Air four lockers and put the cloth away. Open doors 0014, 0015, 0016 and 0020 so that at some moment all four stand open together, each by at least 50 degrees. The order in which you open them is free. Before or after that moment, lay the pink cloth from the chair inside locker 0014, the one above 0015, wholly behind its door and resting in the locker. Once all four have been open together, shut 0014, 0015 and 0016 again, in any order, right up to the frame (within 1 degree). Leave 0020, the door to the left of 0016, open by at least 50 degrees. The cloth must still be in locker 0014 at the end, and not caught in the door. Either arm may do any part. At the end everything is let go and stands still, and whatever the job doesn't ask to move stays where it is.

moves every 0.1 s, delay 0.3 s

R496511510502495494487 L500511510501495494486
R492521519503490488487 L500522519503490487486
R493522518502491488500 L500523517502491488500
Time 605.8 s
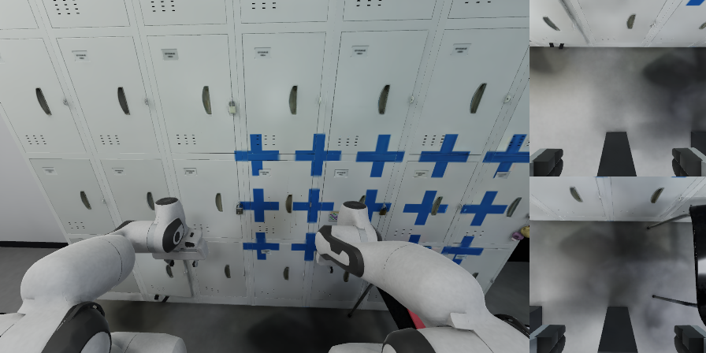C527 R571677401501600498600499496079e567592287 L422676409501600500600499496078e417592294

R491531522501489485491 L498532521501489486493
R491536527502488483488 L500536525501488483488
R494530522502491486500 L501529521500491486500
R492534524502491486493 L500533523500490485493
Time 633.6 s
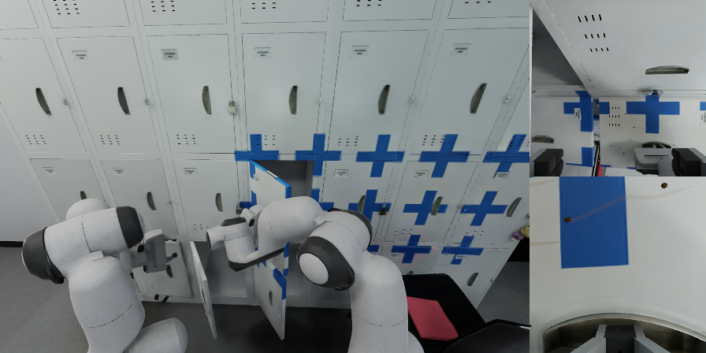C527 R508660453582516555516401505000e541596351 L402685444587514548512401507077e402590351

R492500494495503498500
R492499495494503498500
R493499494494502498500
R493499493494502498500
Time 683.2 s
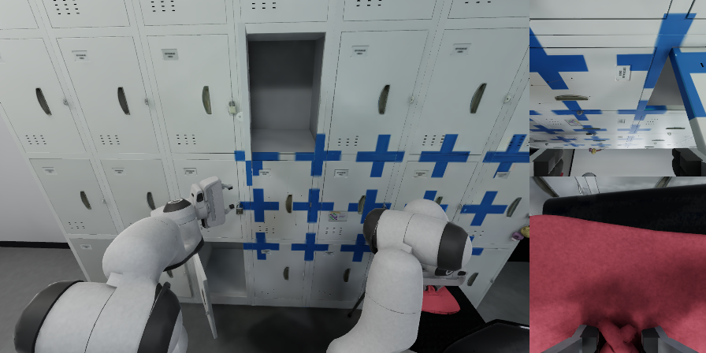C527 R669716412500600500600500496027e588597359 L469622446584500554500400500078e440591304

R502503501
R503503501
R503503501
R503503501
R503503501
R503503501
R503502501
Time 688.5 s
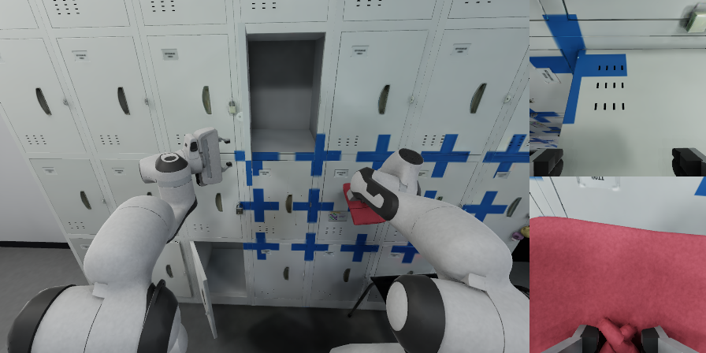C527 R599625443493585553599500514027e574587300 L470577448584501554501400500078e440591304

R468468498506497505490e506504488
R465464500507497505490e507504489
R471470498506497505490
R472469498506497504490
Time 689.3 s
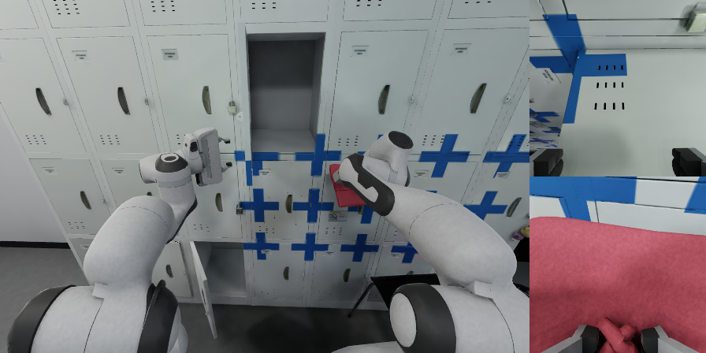C527 R584607447489578562598500518027e574588299 L470577448584501554501400500078e440591304

R471468500507497505490
R468464501508497505490
R474471500506498504490
R473470502507497504490
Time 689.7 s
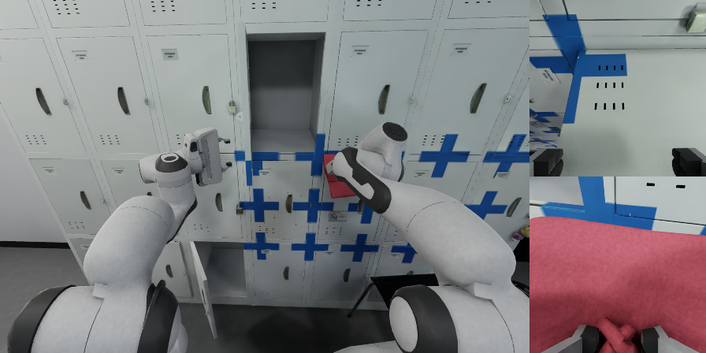C527 R576597449487573567598499520027e574588299 L470577448584501554501400500078e440591304

R472468504507497504490
R469464506508497505490
R474472506506498505490
R473471509506497505490
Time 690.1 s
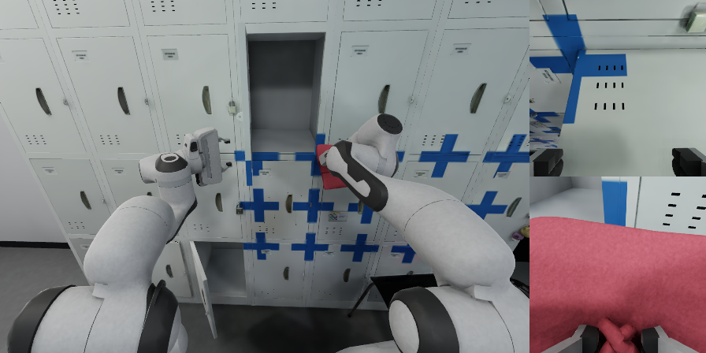C527 R569588450485569571598499522027e574588299 L470577448584501554501400500078e440591304

R471470511506497504490
R468466513507497504490
R474474511505498504490
R472477515505498504490
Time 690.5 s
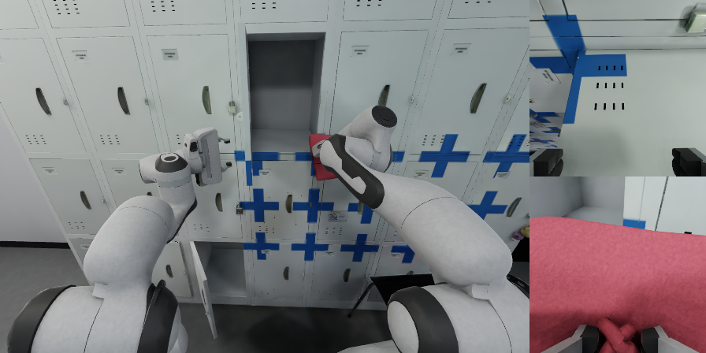C527 R562579451483563575597498524027e573587301 L470577448584500554500400500078e440591304

R470478520505498504490
R467478523506498504490
R464482528505498504490
R463486532504498504490
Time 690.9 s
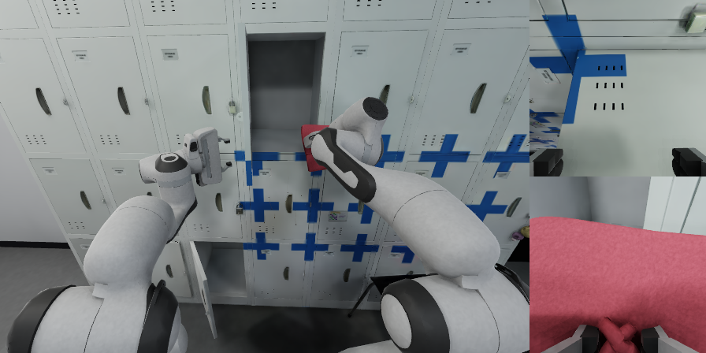C527 R554571454481559579597498525027e572586305 L470577448584500554500400500078e440591304

R468490531503499503490
R469492533503500503490
R468493535503500502490
R472494531503500501490
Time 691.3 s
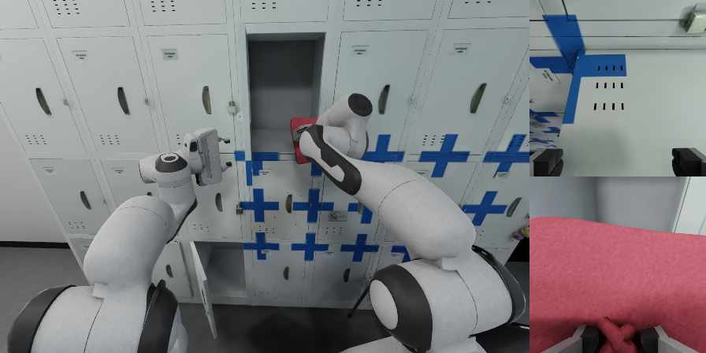C527 R544567462478555581596498527027e570585312 L470577448584500554500400500078e440591304

R471494532503500501490
R470494534503501501490
R473493530503501501490
R471493533503501501490
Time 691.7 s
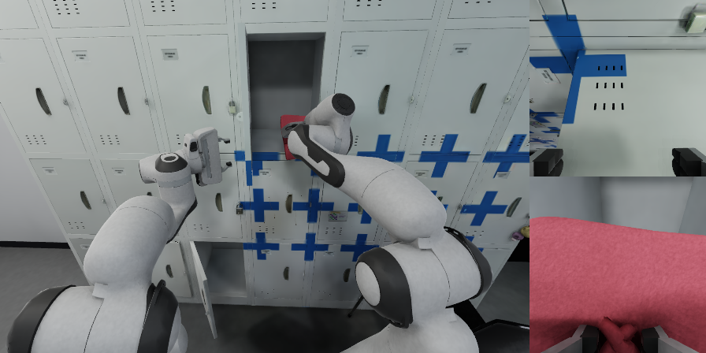C527 R535567472477553582596499528027e567585322 L470577448584500554500400500078e440591304

R470493535503500501490
R474493531503500501490
R475493535504500501490
R477493539504500501490
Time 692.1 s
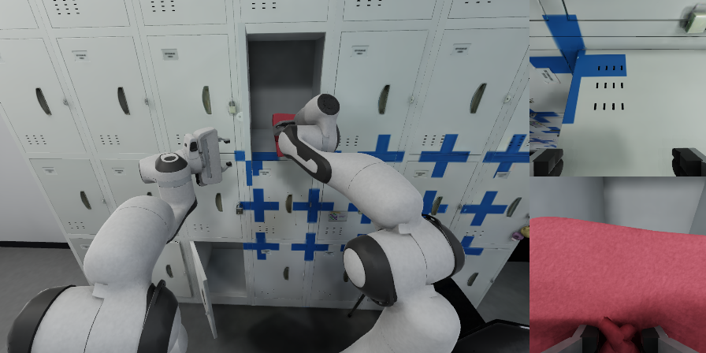C527 R528568481477552582596500527027e564586333 L470577448584500554500400500078e440591304

R482493532503501501490
R483493536503501501490
R484493540503501501490
R487492531503500501490
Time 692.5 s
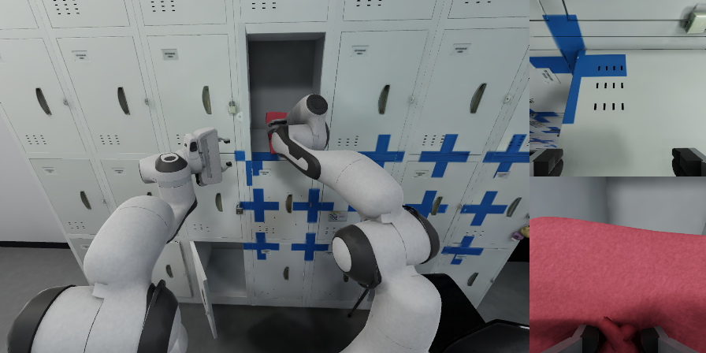C527 R522568491476550583596500528027e562588344 L470577448584500554500400500078e440591304

R486494535
R485495538502500500490
R485501538
R486506537
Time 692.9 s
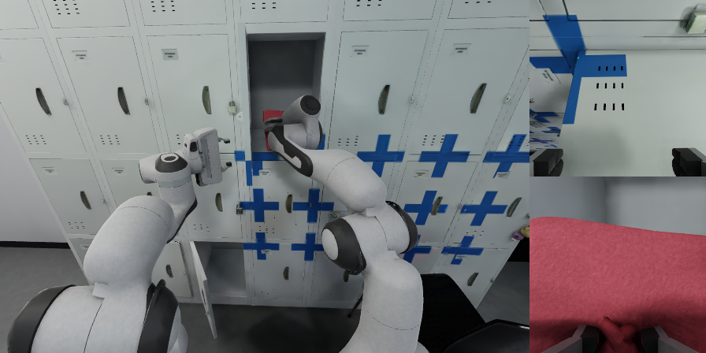C527 R519569502476548584596500527027e559593355 L470577448584500554500400500078e440591304

R488513533
R490516528
R491514522
R492513517
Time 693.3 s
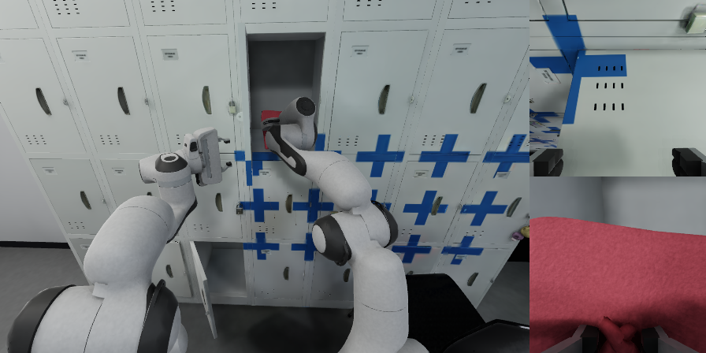C527 R517572513476548585596501527027e557601367 L470577448584500554500400500078e440591304

R493514514
R493511510
R493506507
R494500505503500498490
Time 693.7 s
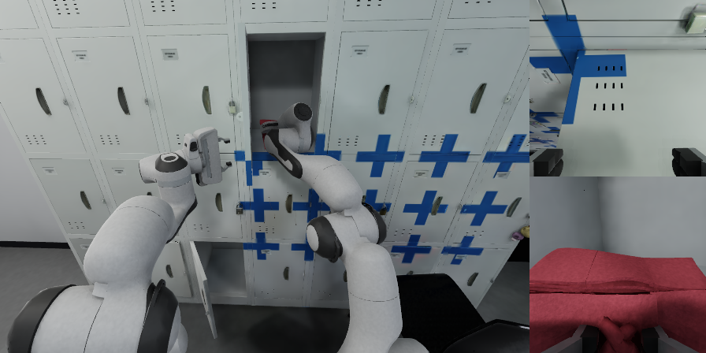C527 R516578520475547585596502527027e555607375 L470576448584500554500400500078e440591304

R494498504503500498490
R494498504503500498490
R494499504503500498490
R494499505503500498490
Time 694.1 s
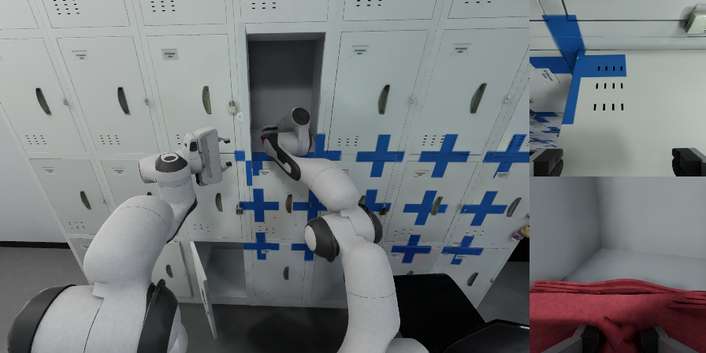C527 R515583523476548584596502527027e554610378 L470576449584500554500400500078e440591304

R494498504503500498490
R494496503503500498490
R495494501503500498490
R495493499503499498490
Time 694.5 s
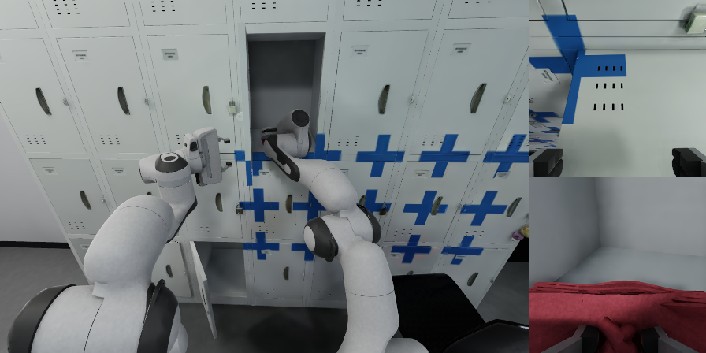C527 R515585525476548584596502527027e554611379 L470576449584500554500400500078e440591304

R494493499503499498490
R494493498503499498490
R495493498503499498490
R495494498502499498490
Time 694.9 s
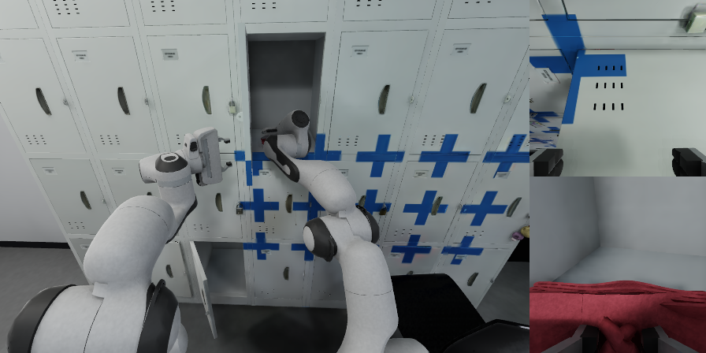C527 R515585526476548584596502527027e554612380 L470576448584500554500400500078e439591304

R496496499
R498498499
hold
hold
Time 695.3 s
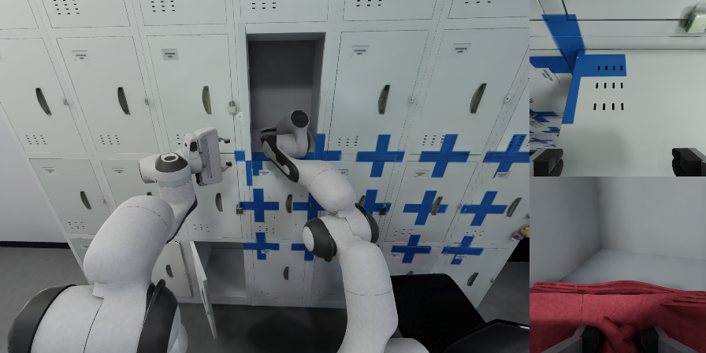C527 R514584525475546585596501527027e554612380 L470576448584500554500400500078e439591304

hold
R501501500500501500534
R500500500500500500534
R500500500500500500532
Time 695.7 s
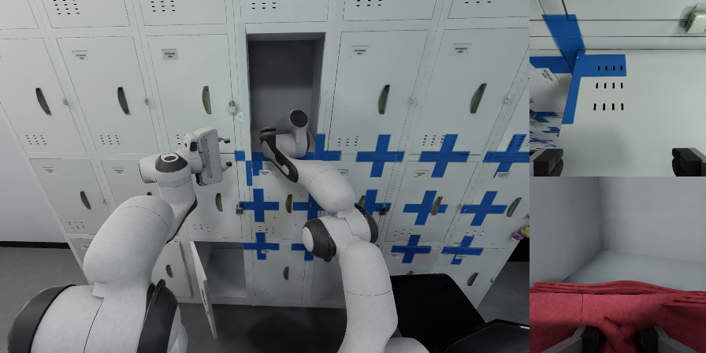C527 R514583525476546585596500528027e553612380 L470576448584500554500400500078e439591304

R499500500500500500511
hold
hold
hold
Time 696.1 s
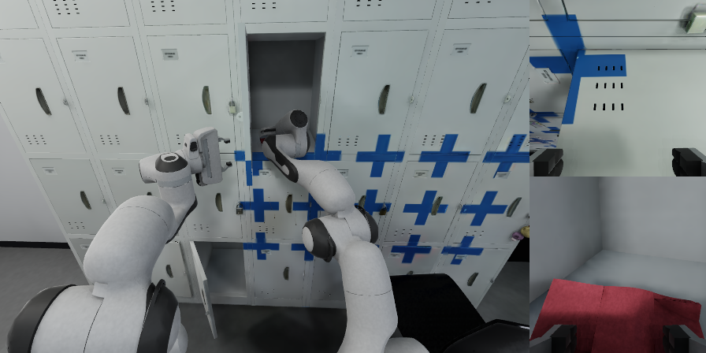C527 R514584525476546585596499527062e553612380 L470576448584500554500400500078e439591304

hold
hold
R501490488
R502479476
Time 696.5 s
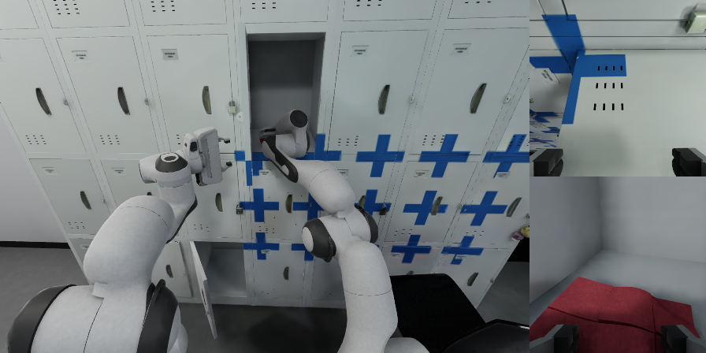C527 R514584525476546585596499528059e553612379 L470576448584500554500400500078e439591304

R503471464
R505467454
R508474446
R511483442497501500500
R511494449496501500500
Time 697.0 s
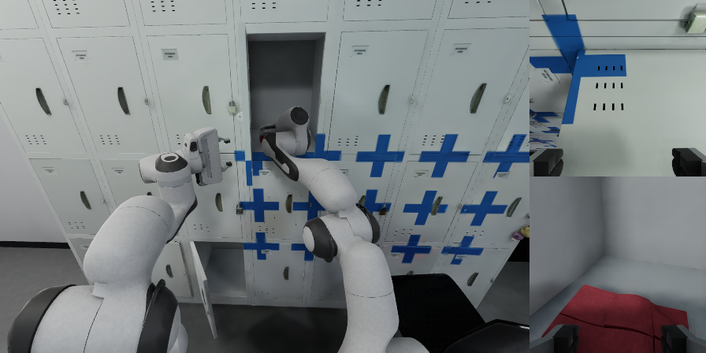C527 R513577522475544586596499528059e554609377 L470576448584500554500400500078e439591304

R512502447496502501500
R514507445496502501500
R513509449497502502500
R517510445497502502500
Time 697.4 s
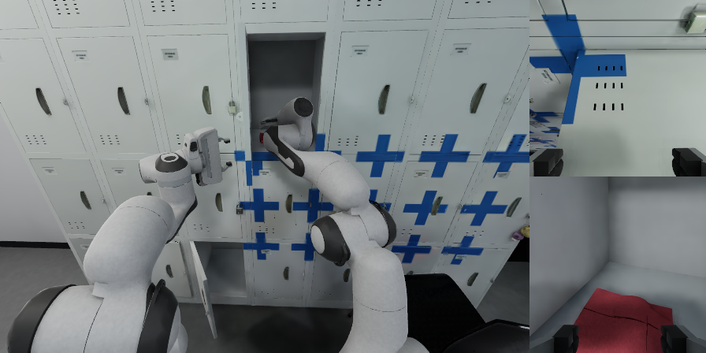C527 R515568510475544586596498529059e556599365 L470576448584500554500400500078e439591304

R520509442497501502500
R521510445497501502500
R526510445497501502500
R530511445497500503500
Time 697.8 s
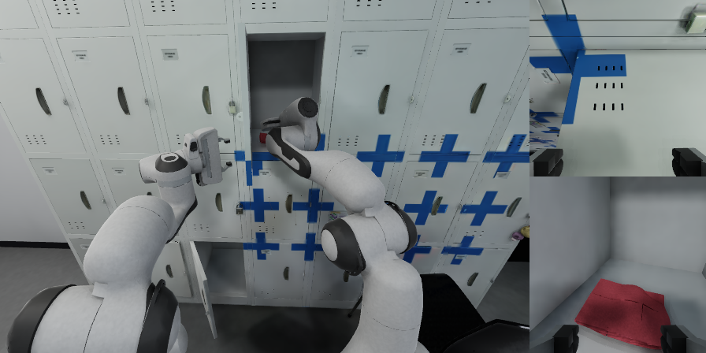C527 R517567499476544587596497528059e560592352 L470576448584500554500400500078e439591304

R533512447497500503500
R536513447497499502500
R537513447
R535513448
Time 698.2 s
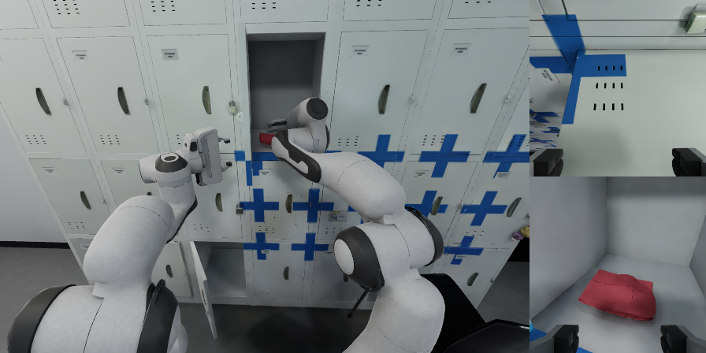C527 R523566487477545587596498527059e563587338 L470576448584500554500400500078e439591304

R535514448
R535514449
R535514449499499502500
R537515452499501502506
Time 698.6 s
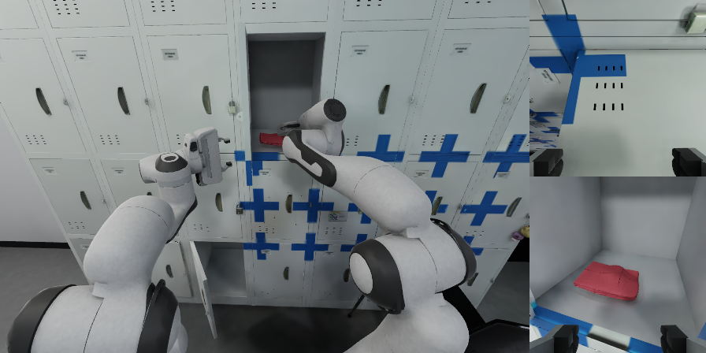C527 R534566476477545586596498526059e567585326 L470576449584500554500400500078e439591304

R538515454498501502506
R539516456498502502500
R529515464
R530516466498501501508
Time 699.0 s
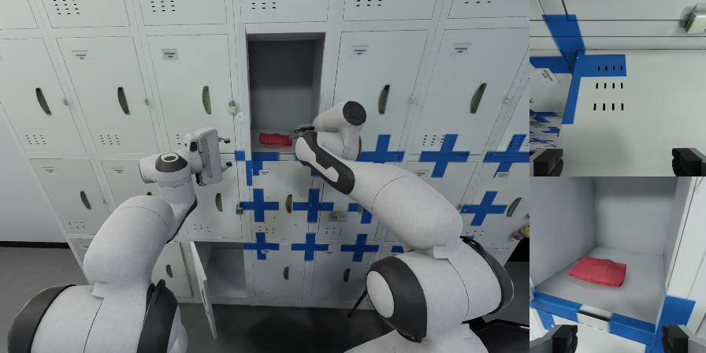C527 R545566466479545587597498525062e571585314 L470576449584500554500400500078e439591304

R533516467498502501508
R537516468498503501505
R531515470497502502500
R527515471497502502508
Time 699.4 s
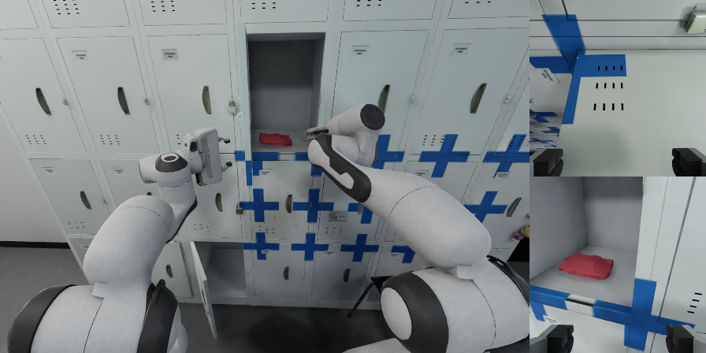C527 R555566459482544588598498521069e573586306 L470576449584500554500400500078e439591304

R522515473497501501508
R519515475498501501505
R517515476
R514515478
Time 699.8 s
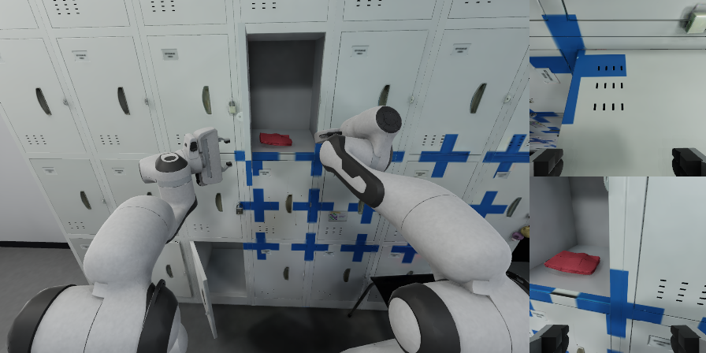C527 R566567455486544589599498516075e574587301 L470576449584500554500400500078e439591304

R511514479498500501500
R509514480
R508514481
R508514481498500501500
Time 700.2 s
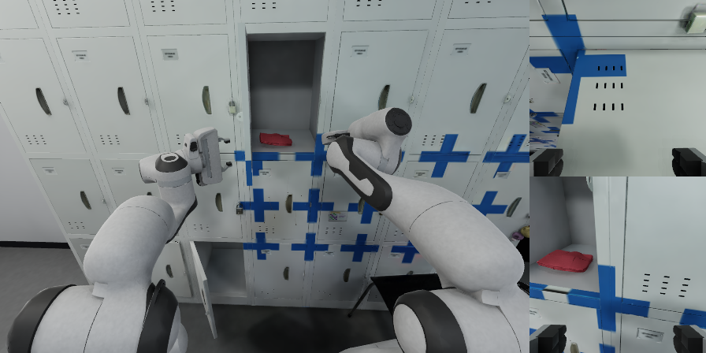C527 R571567452488544589599498514077e575588298 L470576449584500554500400500078e439591304

R508514481
R506513482
R503513483
R501513485497499501500
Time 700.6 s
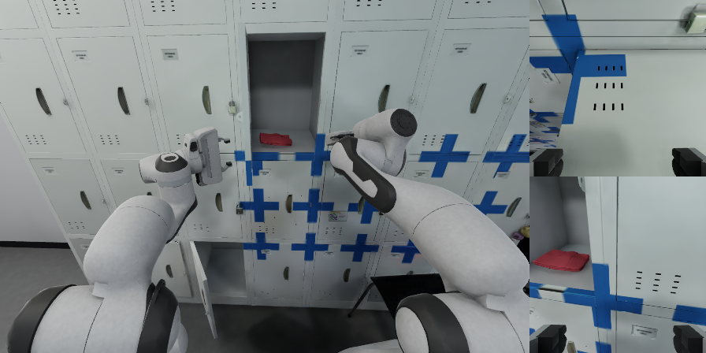C527 R574567451489544589599499513077e575588297 L470576449584500554500400500078e439591304

R500514485497498501500
R499513486497498501500
R499511487
R499508490
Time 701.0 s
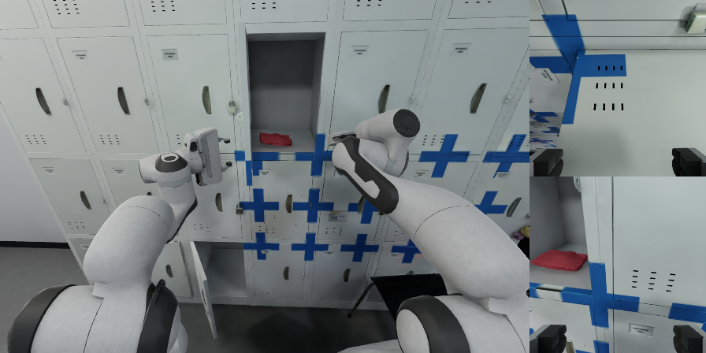C527 R575567450490544589599499512077e575589296 L470576449584500554500400500078e439591304

R499505494
R498502498
R498500502
R498499504
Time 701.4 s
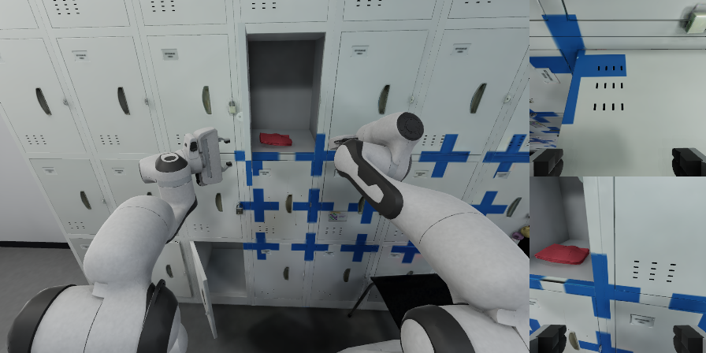C527 R576570446488546588599500514077e576590293 L470576449584500554500400500078e439591304

R499499504
R500499504
R501499504
R501499504
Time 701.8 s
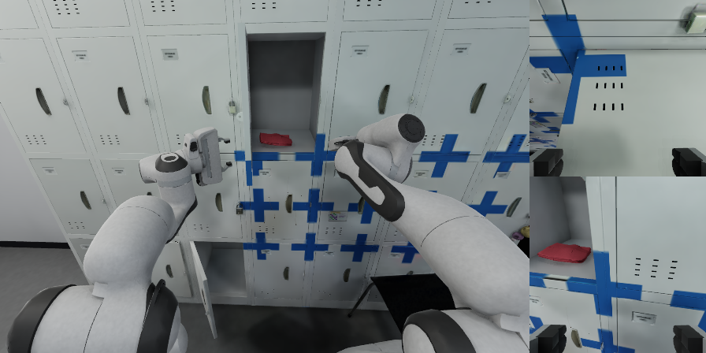C527 R575571445487546588599500514077e576590292 L470576449584500554500400500078e439591304

R501499504
R500499504
R500499504
R500499504
R500498503
R500497502
R500497501
hold
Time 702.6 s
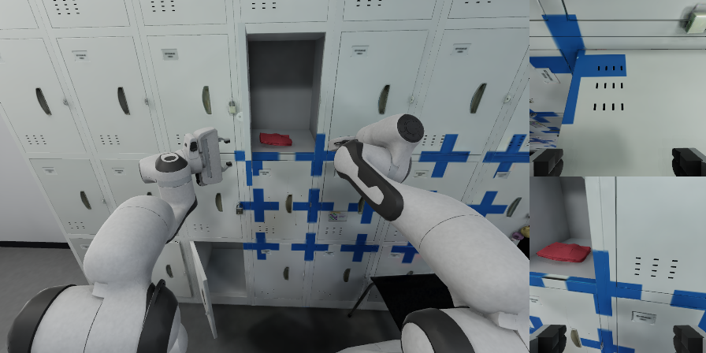C527 R575571446488547588599500514077e575590292 L470576449584500554500400500078e439591304

hold
hold
hold
hold
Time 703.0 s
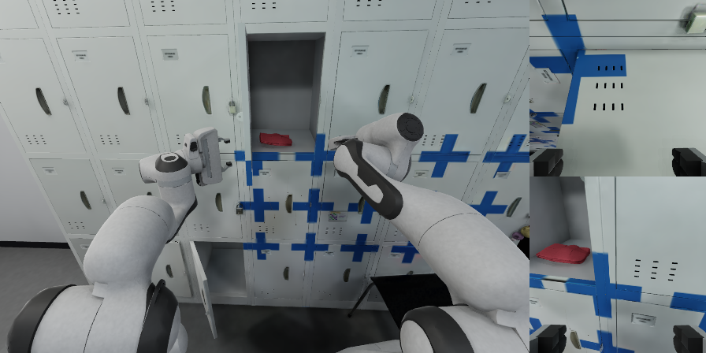C527 R575570446488546588599500514077e575590293 L470576449584500554500400500078e439591304

L515500499
L530500499
L541500499
L541498500
L536496501
L535496504
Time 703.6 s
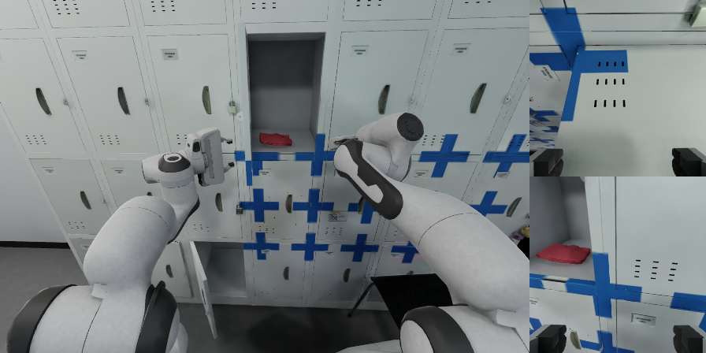C527 R575570446488546588599500514077e575590293 L474577448585501553501400500078e439591303

L537496507
L542496511500499497500
L545496514500498497500
L545496518500497497500
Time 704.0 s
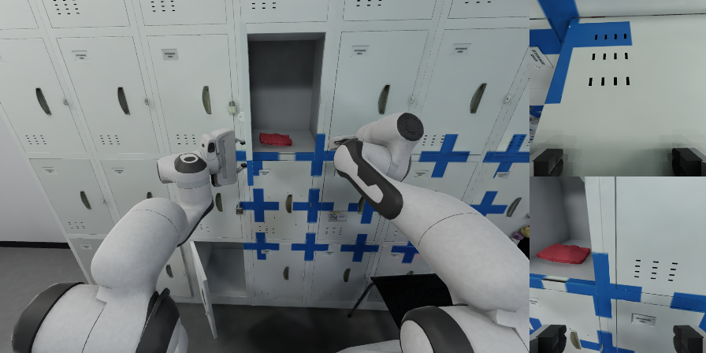C527 R575570446488546588599500514077e575590293 L485578447584502553503400500078e440591303

L544496521500496497500
L541495526501496497500
L538495529501496497500
L534495533501496497500
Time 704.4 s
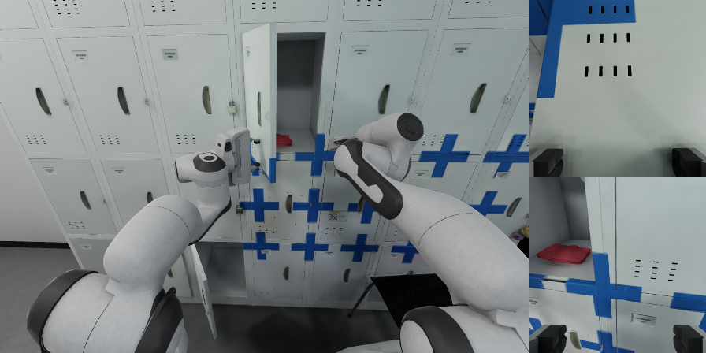C527 R575570446488546588599500514077e575590293 L498578450583502556502400500078e441591307

L531494535500496497500
L529494537500497497500
L527494539500497497500
L524494541500497497500
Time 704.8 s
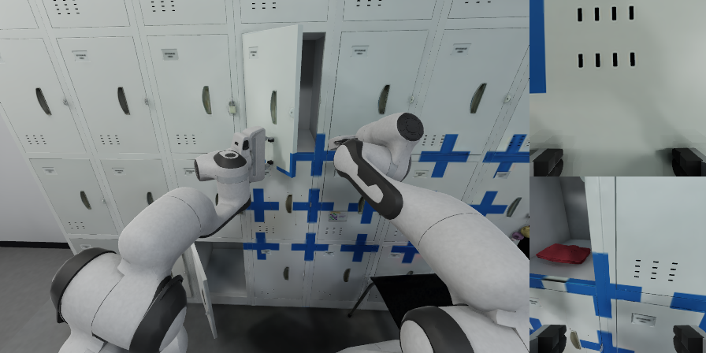C527 R575570446488546588599500514077e575590293 L509578456580502560503400500078e441589316

L522493542500497497500
L519492544500498496500
L516489545500499495500
L512490547500499493500
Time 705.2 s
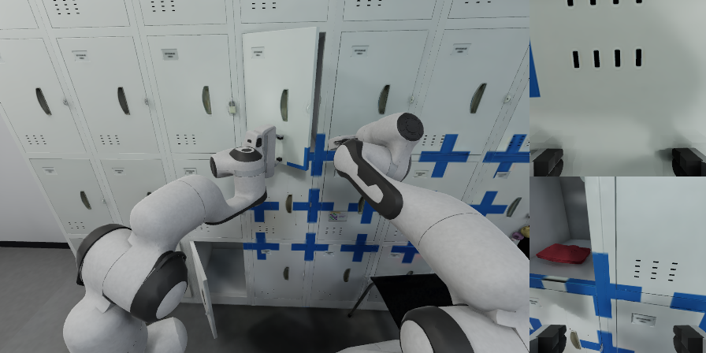C527 R575570446488546588599500514077e575590293 L518579464577503564504400500078e438588331

L511496545499499493500
L511499537499499495500
L509496527499498496500
L506491518499497496500
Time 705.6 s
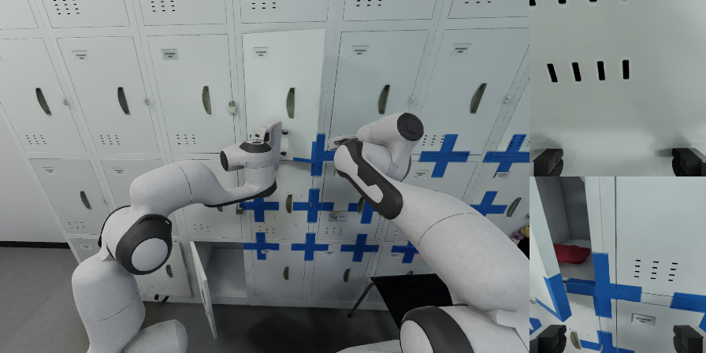C527 R575570446488546588599500514077e575590293 L522577476574502567504400499078e428590354

L503486509499497496500
L501485506500498496500
L499486506500499497500
L498488507500499497500
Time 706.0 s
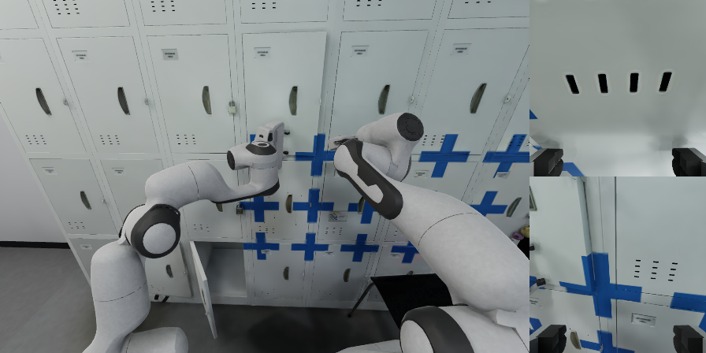C527 R575570446488546588599500514077e575590293 L525580486573502568503400500078e429595366

L498490508499500497500
L499491508499500497500
L500491507499501497500
L500490506499501497500
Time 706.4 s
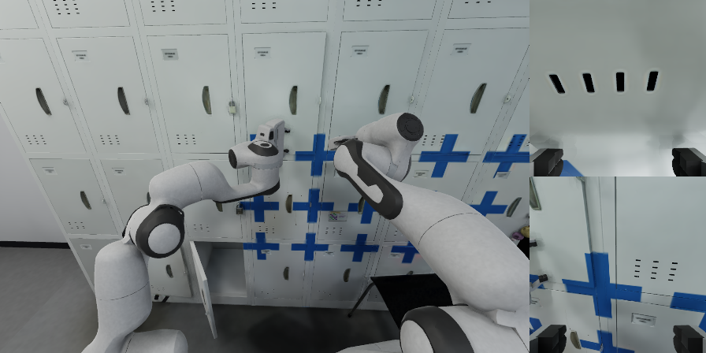C527 R575570446488546588599500514077e575590293 L526579487572501569503400499078e431596367

L500490504499501497500
L500490502499501496500
L500490502500501497500
L500490502500501497500
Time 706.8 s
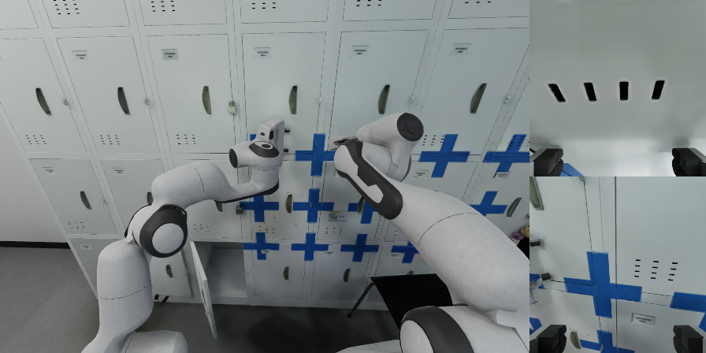C527 R575571446488546588599500514077e575590293 L526579489572502570503400500078e432597368

L500490502500501497500
L500490502500501497500
L500490502500501497500
L500490502500501497500
L500490502500501497500
L500490502500501497500
L500490502500501497500
L500490502500501497500
L500490502500501497500
L491489490500501497500
L482487478500501497500
L482488478
L475488470
L473492462
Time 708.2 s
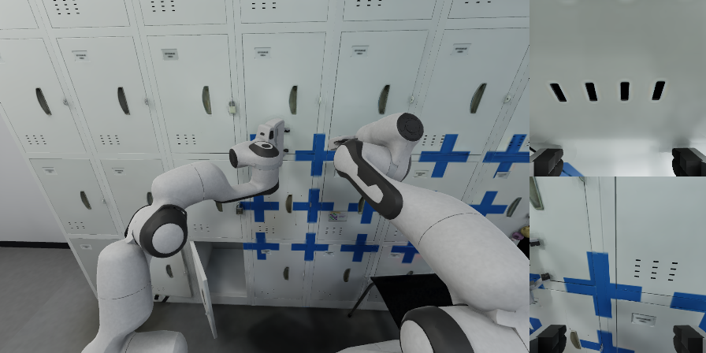C527 R575571446488546588599500514077e575590293 L525579489572501570502400500078e431596368

L479495465
L479497463
L482502464499500503500
L482505466499499504500
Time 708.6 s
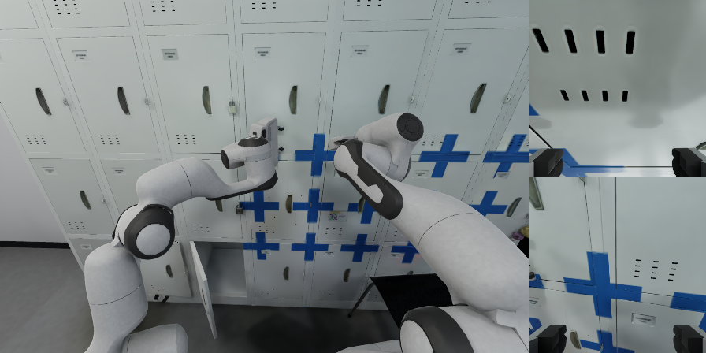C527 R575571446488546588599500514077e575590293 L518575483572498569497400500078e426593362

L485511474498497505500
L486513477497495504500
L487510479497496502500
L488507481498498501500
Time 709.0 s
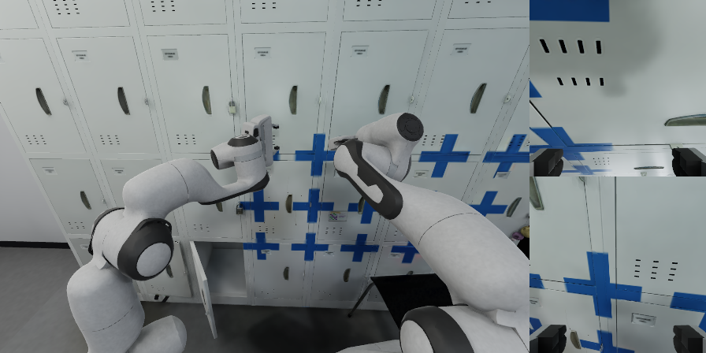C527 R575571446488546588599500514077e575590293 L514572475575496566497400498078e429588346

L489505483
L491503484
L492503485
L493503484
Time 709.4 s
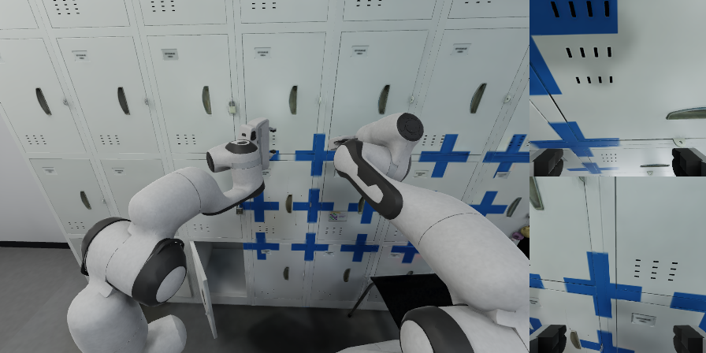C527 R575571446488546588599500514077e575590293 L510573471573499568500400498078e437587333

L493503484
L495503485
L497503488
L498503489
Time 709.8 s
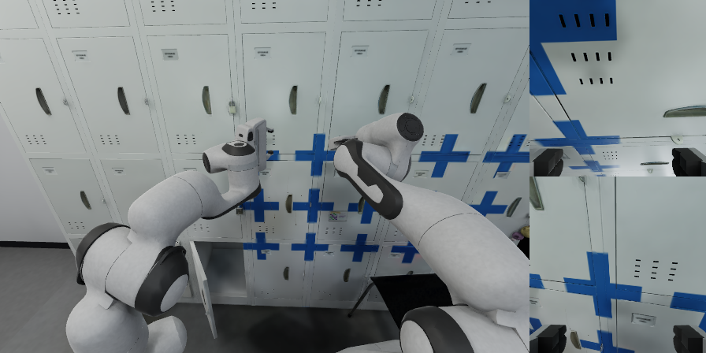C527 R575570446488546588599500514077e575590293 L508573469573499568501400498078e439587329

L499503491
L499503492
L499502492498499498500
L499502493
